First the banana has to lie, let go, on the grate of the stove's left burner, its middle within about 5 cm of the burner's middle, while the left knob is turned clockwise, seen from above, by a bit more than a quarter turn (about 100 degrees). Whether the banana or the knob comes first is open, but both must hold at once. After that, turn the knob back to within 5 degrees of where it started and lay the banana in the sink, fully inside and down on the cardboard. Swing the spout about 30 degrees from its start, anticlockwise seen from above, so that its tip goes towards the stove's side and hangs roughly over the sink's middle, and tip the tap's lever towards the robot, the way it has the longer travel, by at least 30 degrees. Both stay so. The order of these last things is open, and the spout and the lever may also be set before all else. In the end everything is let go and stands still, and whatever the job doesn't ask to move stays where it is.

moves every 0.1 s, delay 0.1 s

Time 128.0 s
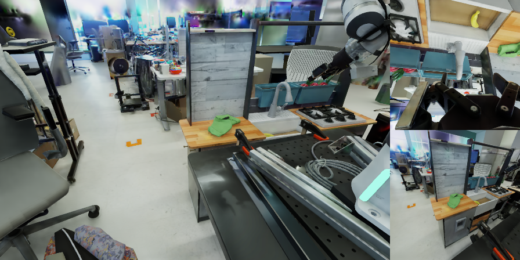C528 R635556471473575560409500458085e588431372

hold
R501502501
R501502502
R501502502
R501502502
R502502502
R502501502
R502501502
R502501502
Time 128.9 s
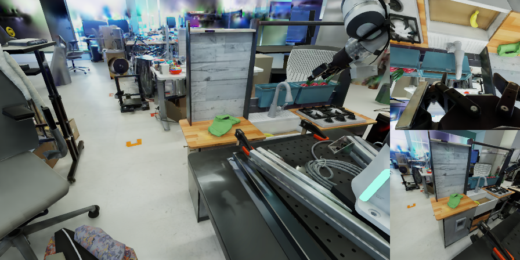C528 R635556471472575560409500459085e588430371

R501501502
R501501502
R501501502
R501501502
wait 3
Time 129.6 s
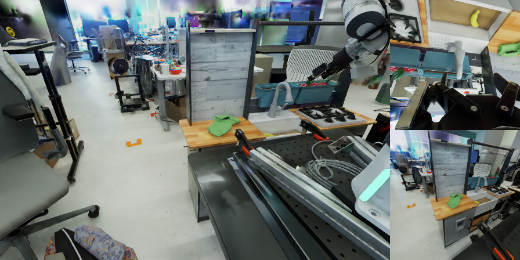C528 R635556471473575561409500459085e588430372

hold
hold
hold
hold
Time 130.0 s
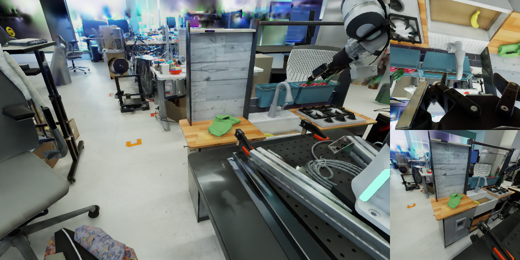C528 R635557471473575560409500458085e588431372

hold
hold
hold
hold
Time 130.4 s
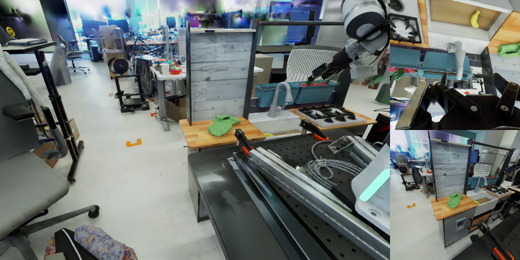C528 R635557471473575560409500459085e588431372

hold
hold
hold
hold
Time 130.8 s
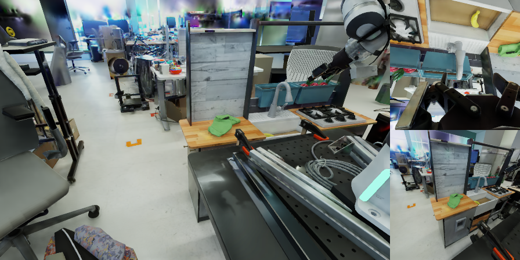C528 R635557471473575560409500459085e588431372

hold
hold
